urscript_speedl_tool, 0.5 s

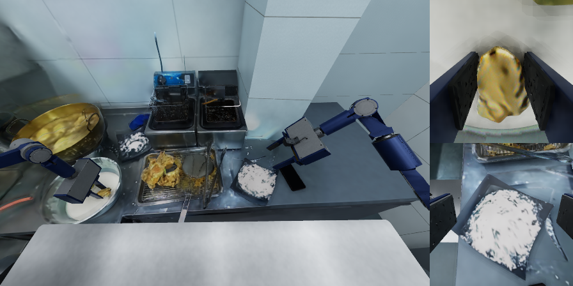R 240 496 339, -62 79 -2, -1 1 100, 86. L -526 663 257, 1 100 1, -2 -1 100, 35. Base. Head 0 50. Camera 713, 0 77 64, 100 0 0

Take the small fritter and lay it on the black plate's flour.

speedl(in_tool([0.000, 0.000, 0.000, 0.00, 0.00, 0.00]), a=5) # right
rq_move(0) # right
speedl(in_tool([-0.002, -0.002, -0.071, 0.01, 0.01, 0.02]), a=5) # left
rq_move(156) # left
set_base([0.000, 0.000, 0.000])
set_head([0.00, 0.00])
